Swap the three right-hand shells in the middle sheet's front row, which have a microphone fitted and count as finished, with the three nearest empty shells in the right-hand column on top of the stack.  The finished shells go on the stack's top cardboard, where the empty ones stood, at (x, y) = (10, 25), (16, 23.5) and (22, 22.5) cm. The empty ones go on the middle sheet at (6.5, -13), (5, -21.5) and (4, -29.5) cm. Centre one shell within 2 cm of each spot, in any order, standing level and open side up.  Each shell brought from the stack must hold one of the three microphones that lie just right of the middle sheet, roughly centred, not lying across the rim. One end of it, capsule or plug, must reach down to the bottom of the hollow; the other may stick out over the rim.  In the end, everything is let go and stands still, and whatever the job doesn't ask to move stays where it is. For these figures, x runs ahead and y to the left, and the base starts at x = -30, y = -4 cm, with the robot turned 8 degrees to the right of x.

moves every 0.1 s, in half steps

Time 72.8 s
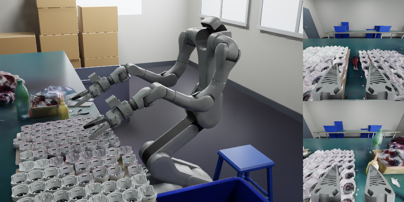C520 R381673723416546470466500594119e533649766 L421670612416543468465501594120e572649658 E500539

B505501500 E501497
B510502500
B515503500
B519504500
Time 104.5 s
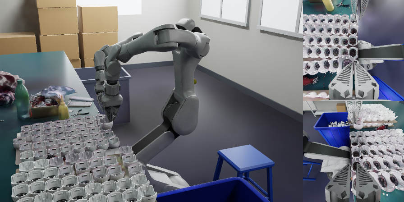C520 R430682718514583445404498473022e482604821 L445675657492597522594500534003e514544604 E500539

R494510570e528480523 L496504518
R509520550500500494500 L499500508
R506508524 L501498503
R502502507 L501498504
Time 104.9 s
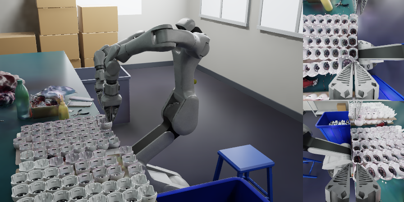C520 R430684726515583446404499473022e485602824 L445676658492597522594500533003e512544605 E500539

L501498504
L501498504
hold
hold
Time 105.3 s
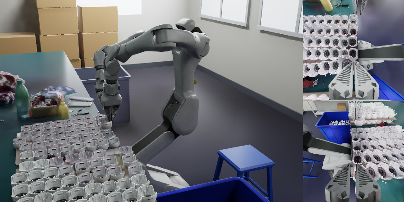C520 R430684726515582445404499473022e485602824 L445675658492597522595500533003e512544605 E500539

hold
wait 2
R505506485500504500500
R508512471500506500500
R517524447502510501500
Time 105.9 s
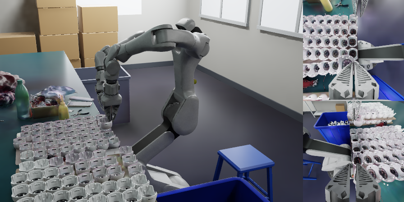C520 R431685724514582445403500475022e485602823 L445675658493597522595500533003e512544605 E500539

R522530423500512500500
R524528428501510498500e492558474
R521524442501508498500e497558473
R519532466
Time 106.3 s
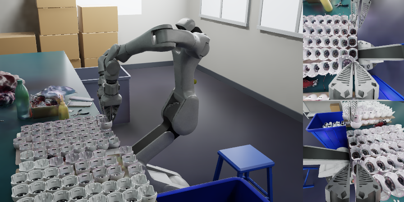C520 R435690710510582444402500483022e484612819 L445675658493597522595500533003e512544605 E500539

R510532484
R499544496
R498558499
R500550500e517538489
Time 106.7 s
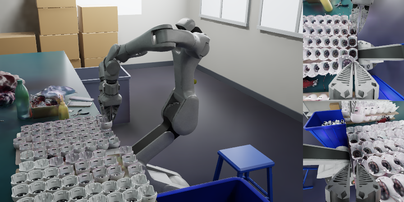C520 R435699709509583444401500483022e485617817 L445675658493597522595500533003e512544605 E500539

R498536499e517534489
R509524499
R504510499
hold
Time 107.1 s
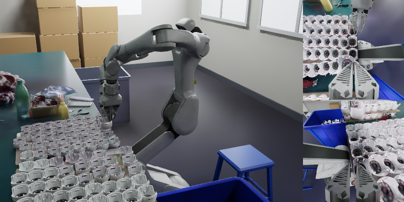C520 R435702709510582444401500483022e486621816 L445675658493597522595500533003e512544605 E500539

hold
hold
hold
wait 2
R500500500500502500477
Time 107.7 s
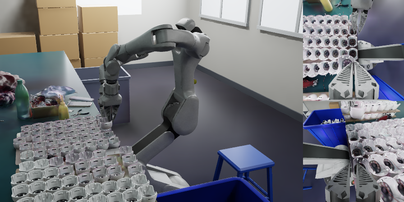C520 R435702709509583444401500483014e486621816 L445675658493597522595500533003e512544605 E500539

R500500500500502500477
R500500500500500500494
hold
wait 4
R501486503
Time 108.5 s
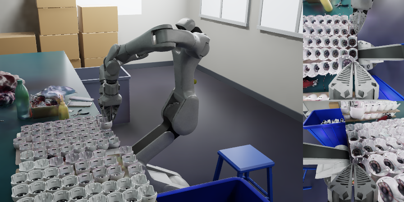C520 R435703709509583444401500483003e486621816 L445675658493597522595500533003e512544605 E500539

R501470503
R501446504 L497502514
R501430504 L494506528
R487418525e497472514 L485514558
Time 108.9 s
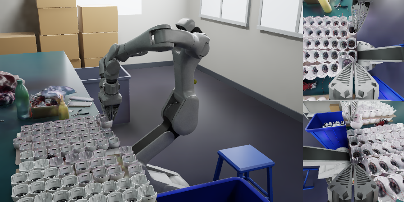C520 R434690709509582444401499483003e485615818 L444676663493597523595499533003e509545608 E500539

R478416543e501468515 L481518582
R469462578 L480526608
R453494604505500498497 L478530624e431546566
R441504617506502500497 L478532630e433554573
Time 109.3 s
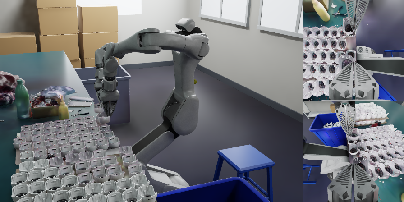C520 R426681725509583445401500483003e486609822 L439679686492597523594500533003e498550619 E500539

R437502615e509496505 L486540627
R449504600504500499497e505514498 L484540613
R466516581 L481538599
R470502553 L480538572
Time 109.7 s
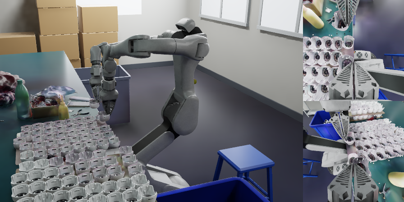C520 R417681744510584447401501483003e487608822 L436686707493597522595499533003e488559635 E500539

R472498535 L483540553
R488502517 L486534527
R494500504 L490528511
L490536503
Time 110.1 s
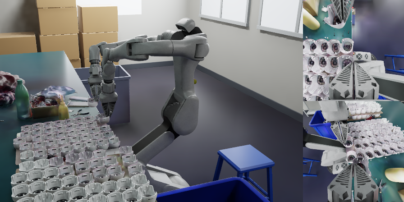C520 R414681747509584447401500483003e486609822 L434692713494597522595499533003e485564642 E500539

L491546501
L494548500
L494544500
L492532499
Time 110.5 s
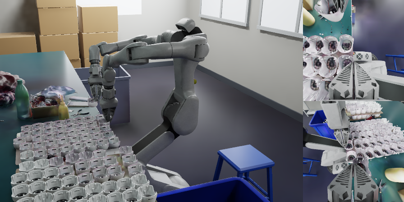C520 R414681747509584447401500483003e486609822 L434700713494597522595499533003e484569643 E500539

L492522499
L492510499
L492504497
L491502497
L492502497
L492502497
L492504497
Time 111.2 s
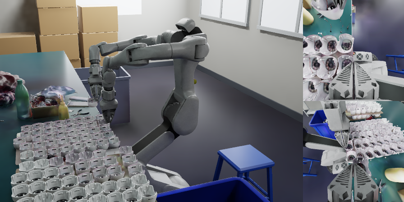C520 R414681747509584447401500483003e486609822 L434702713493597522595499533003e484570644 E500539

L494502498
L494502498
L495502496
L495502496
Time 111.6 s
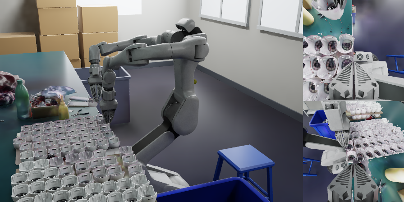C520 R414681747509584447401500483003e486609822 L434702713493597522595499532003e484570644 E500539

hold
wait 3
L500500500500500500522
L500500500500500500522
L500500500500500500516
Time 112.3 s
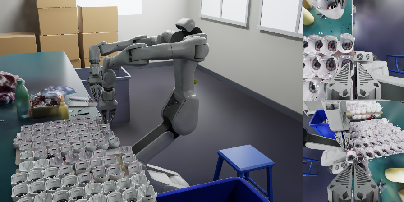C520 R414681747509584447401500483003e486609822 L433703713493597522595500532023e484570644 E500539

hold
hold
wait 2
L500484500
L500470500
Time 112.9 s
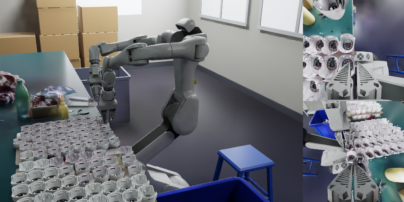C520 R414681747509584447401500483003e486609822 L433701713492597522595500533024e484569643 E500539

L504440501
L506418500
R507498486 L515412471
R514498473 L526418441
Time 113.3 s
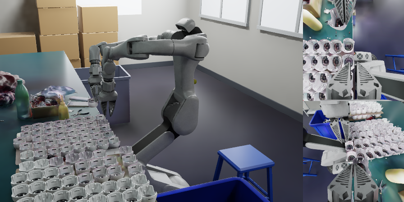C520 R415681746509584447401500483003e486609822 L434688711492597522595500532024e486561640 E500539

R526496446500498500497 L539444406500502500500
R539492423 L544466384
R550488399498496499497 L548478375500502500500
R559488383 L547476377502504501500
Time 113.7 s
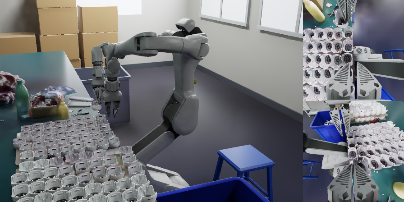C520 R424680729511584447402501481003e485611820 L444681686493597521595500530024e498552618 E500539

R556484376497496501497 L546476379e583486394
R555482377497494501497 L546474380502502501500e591492401
R552478374497496503497 L553480377
R551476372495496502497 L551480378503502499500
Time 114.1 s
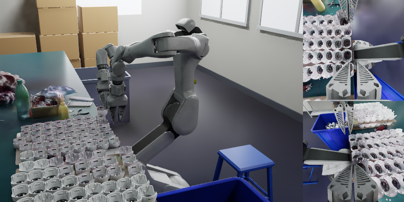C520 R437679706513584447403501478003e479619811 L454678660494597521596500528024e516550599 E500539

R555476373496496501497 L546476380
R551474372497496503497e447524423 L542476383504502501500
R551474372497496503497e446518414 L544480384503504503500e615520446
R550470375495496502497 L542484383e614530454
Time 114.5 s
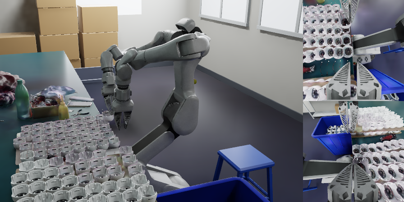C520 R448677681515584447403501475003e471626795 L463676635494597522597500525024e537551588 E500539

R551474376495496502497 L549492384503502499500
R553478379497496501497 L546490380
R546478397497496501497 L541492381503502503500
R535480417 L539496387
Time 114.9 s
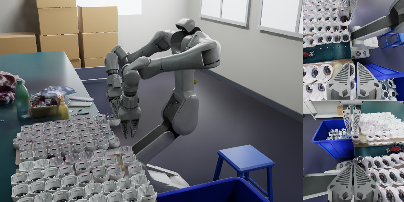C520 R458674660515583446404500472003e465630776 L473675610495597522597500523024e556558584 E500539

R522488444497498501497 L534498406502500501500
R518492462 L531500422
R509496482 L522500446502502501500
R499496496 L515500465
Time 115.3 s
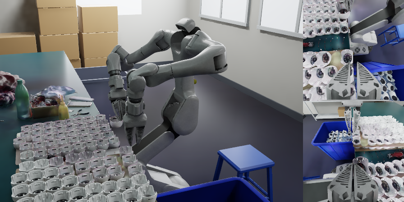C520 R461672653516582445404499471003e463629769 L479677596495597523597499523024e563562584 E500539

R495500502 L502494482
R499504504 L496492492
R501502503 L498494499
hold
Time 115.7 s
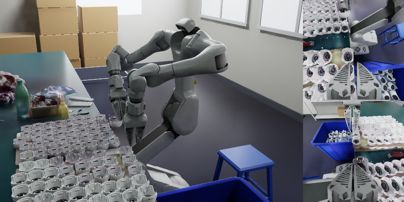C520 R461673653516582445404499472003e463629769 L479676594494597523597500523024e564561584 E500539

hold
hold
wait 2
L498504512
L494510523
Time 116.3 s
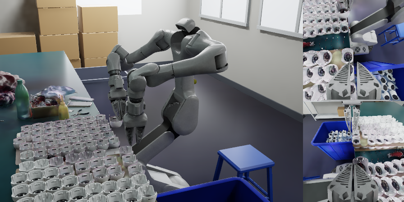C520 R461673653516582445404500472003e463629769 L478676595494597523598500522024e563561584 E500539

L489516541500502500500
L489522553
L492520544501502498500e466470505
L496514528e468468505
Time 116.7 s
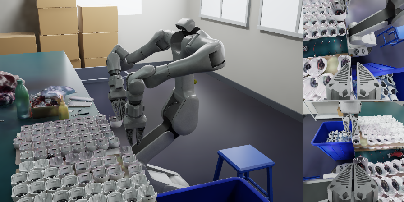C520 R461673653516582446404500472003e463629769 L478681604496597524598498521024e559559584 E500539

L482508504
L489530500
L501546503
L502548505e465492502
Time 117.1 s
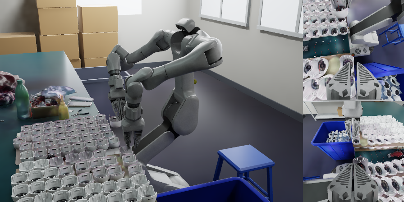C520 R461673653516582445404500472003e463629769 L476687604495597523598500521024e554557584 E500539

L502540505e468488505
L496522499
L496512501
L501506503
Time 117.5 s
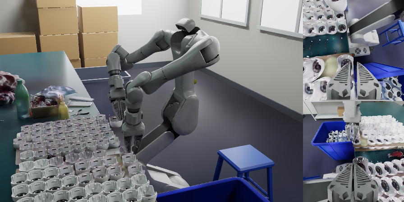C520 R461673653516582445404500472003e463629769 L476691604495597523598500520024e550556585 E500539

hold
hold
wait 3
L499500502500500500477
L499502502500500500477
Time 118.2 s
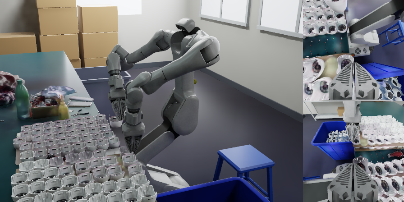C520 R461673653516582445404500472003e463629769 L476691604495597523598500521005e550556585 E500539

L499502502500500500495
hold
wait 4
L500484500
L500466500
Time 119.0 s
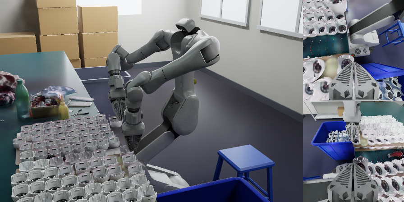C520 R461673653516582446404500472003e463629769 L476689605495597524598500520003e551556585 E500539

L499438497
L497418497
R499500485 L489412472497490501498
R498500470e487488476 L483416447497480501498
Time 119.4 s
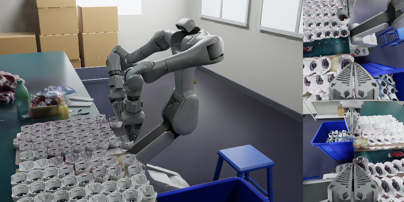C520 R461673652516583446404500472003e462628767 L476675602495597523597499524003e557553585 E500539

R498498435e484484443 L478450415499466502498e512476507
R494494406 L472482396499456502498e494480506
R500490377498502499497 L466492377495454502498
R497490361 L470496378497452501498
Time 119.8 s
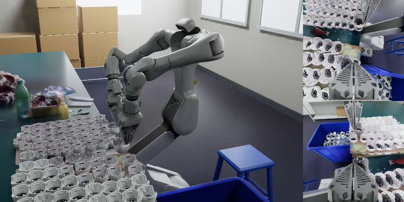C520 R461674634516583446404501473003e461625751 L470670582487597521586500551003e556550586 E500539

R501490356 L477502381500452500498
R500488353497502501497 L479506382499452497498
R505496370 L484506398499460497498
R511506387e528460412 L489508413499466497498
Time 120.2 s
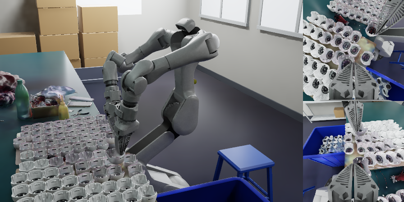C520 R461675608515583446403501475003e466620729 L466670561481597516567500575003e550550586 E500539

R513516417e522472440 L494506440499476497498
R513518441 L497504461499484497498
R512524466 L497502480498492499498
R508522484 L500500489e488490504
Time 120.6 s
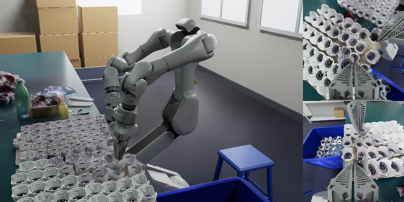C520 R463679598515583446403501474003e470616721 L465671554481597514559500581003e546551587 E500539

R502534494 Le490490505
R501546496 L491490495
R501548498 L492492497
R501544498 L496496499
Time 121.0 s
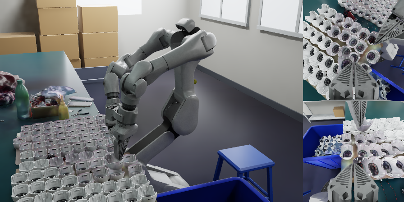C520 R463687598515583446403500474003e472620721 L465671554481597514559500581003e545549587 E500539

R501532498
R501522498
R501510496e497498503
R501506498e495496502
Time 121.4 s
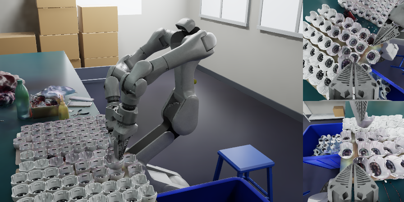C520 R463691597515583446403500474003e472621722 L465671554481597514559500581003e545549587 E500539

hold
hold
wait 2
R498500499500502500521
R498500499500502500521
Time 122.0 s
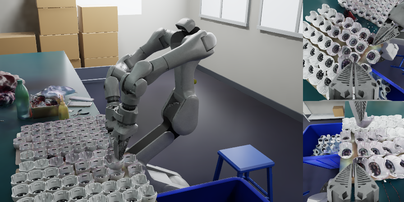C520 R463691597514583445403500475014e472621722 L465671554481597513559500581003e545549587 E500539

R503500499500500500516
hold
hold
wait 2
R502484501
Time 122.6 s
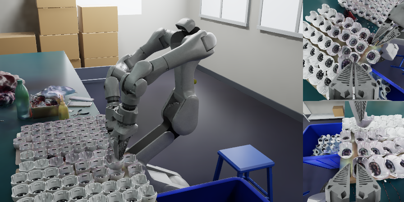C520 R463691597514583445403500475022e472620722 L465671554481597513559500581003e545549587 E500539

R500470500
R498442499
R495420502
R488420532
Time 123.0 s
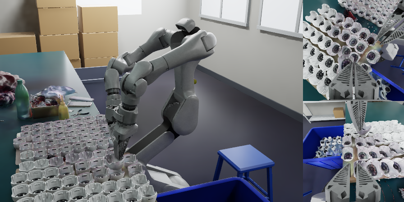C520 R464679598515582445403500475022e469617723 L465671554481597513559500581003e545549587 E500539

R479430563
R466468598502498501500
R461498620e441506615
R455514635502498501500e447508634
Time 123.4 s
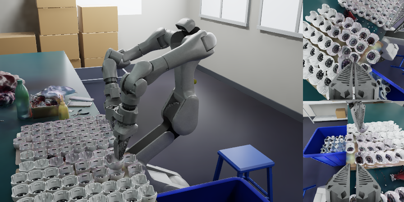C520 R459672617516582446404501473022e460617739 L465671554481597513559500581003e545549587 E500539

R449516639
R456516637499498502500
R461520637500496500500
R461520637
